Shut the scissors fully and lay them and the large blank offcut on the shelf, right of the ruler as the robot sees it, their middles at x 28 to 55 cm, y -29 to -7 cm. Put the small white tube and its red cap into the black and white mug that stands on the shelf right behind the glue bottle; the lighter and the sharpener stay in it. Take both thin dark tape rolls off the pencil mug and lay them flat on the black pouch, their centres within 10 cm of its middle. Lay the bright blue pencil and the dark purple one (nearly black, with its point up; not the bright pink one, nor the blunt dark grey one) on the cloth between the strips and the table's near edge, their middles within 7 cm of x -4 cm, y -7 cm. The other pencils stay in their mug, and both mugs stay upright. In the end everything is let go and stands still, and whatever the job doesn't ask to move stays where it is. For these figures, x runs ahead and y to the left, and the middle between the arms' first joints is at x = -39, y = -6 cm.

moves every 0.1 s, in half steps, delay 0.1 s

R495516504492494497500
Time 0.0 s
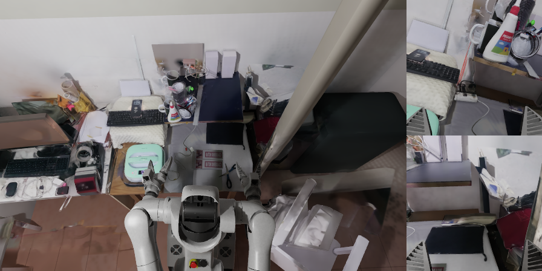C561 R567810381504537593600500495119e541760222 L441809387507534594595468504119e446759224

R492530508485486491500
R486540514479478487500
R482546518475476487500
R480548519475474487500
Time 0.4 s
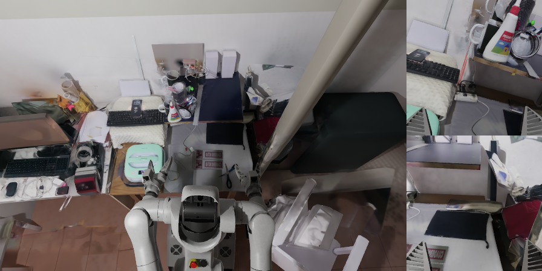C561 R565819381497551586599493508119e550770227 L441809387507534594595468504119e446759224

R481544521476474484500
R481546523476474484500
R484544524476472484500
R486546523474474485500
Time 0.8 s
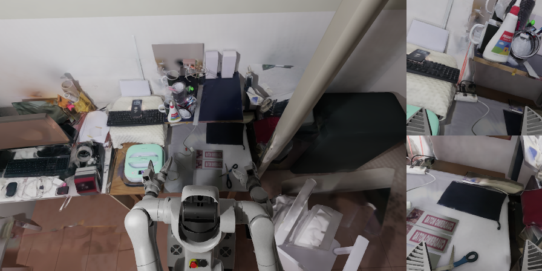C561 R561830384488567574595487528119e568786243 L441809387507534594595468504119e446759224

R488548524473474483500
R488548524479472485500
R497524519486484488500
R495528513481486486500e656442626
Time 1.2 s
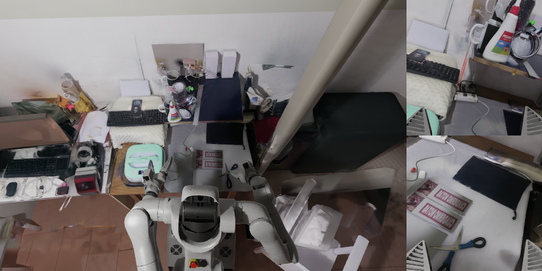C561 R557839387482577561588485545119e588792264 L441809387507534594595468504119e446759224

R498542516475482480492e673416667
R504558520466474475492e670404707
R512566523460468471491e650392732
R530566531459468465500e620388743
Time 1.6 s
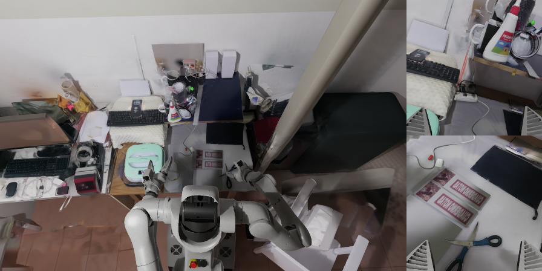C561 R547849385476586546580490559109e603786283 L441809387507534594595468504119e446759224

R557556548465470463492e578392732
R562544561470474465494e540402711
R551540566471474467491e513408700
R539536562473474470494e494412689
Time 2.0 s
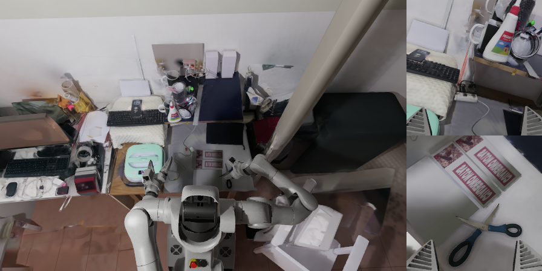C561 R548861385483596524567493574097e612775313 L441809387507534594595468504119e446759224

R535520559479480476500e490424649
R531512565485480478494e478434630
R521504567489482483494e471448607
R500492563496488491500
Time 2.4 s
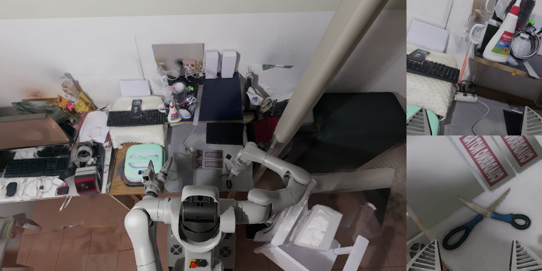C561 R552869389494600507555498583088e610767333 L441809387507534594595468504119e446759224

R490500534496490495500
R494508511494492496500
R496506510495496498500e489474535
R496506510497496497500e490468534
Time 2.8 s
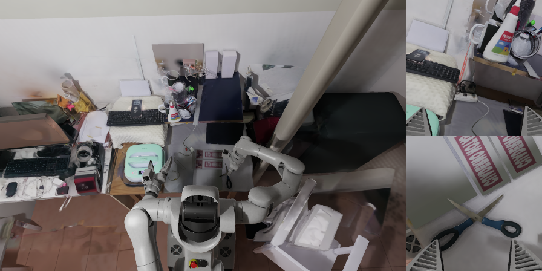C561 R551871391496600501551501586088e605763343 L441809387507534594595468504119e446759224

R495498526499496498500
R494500522499494498500
R494506511497494497500
R494506507497496497500e484476530
